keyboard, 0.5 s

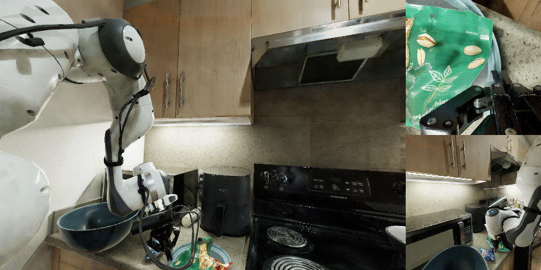R -107 398 623, 35 94 0, -94 35 -4, 5. Camera 424, 0 -7 100, 100 -3 0

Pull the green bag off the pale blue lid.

> z11
